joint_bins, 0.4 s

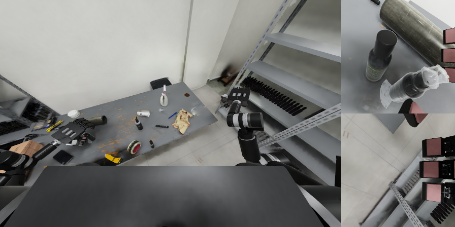R joints 130 -77 -110 -104 -39 73 18, 626 -487 322, 76 15 -63, 16 -99 -4, 40, tips -23 92 160, -33 131 159, -39 153 137, -35 171 109. L joints 94 49 62 70 57 58 119, 465 705 110, 20 -63 -75, -94 -34 3, 80, tips -26 -96 160, -7 -181 187, -13 -203 162, -12 -221 133. Torso joints 10. Base. Camera 113 -3 867, 61 -1 -79, 0 -100 1

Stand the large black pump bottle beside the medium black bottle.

128 128 128 128 128 128 128 84 128 128 128 128 128 128 128 128 128 128 128 128 121 125 166 184 144 98 87 167 128 128 128 128 128 128 128 128 128 128 128 128 128 128 128 128
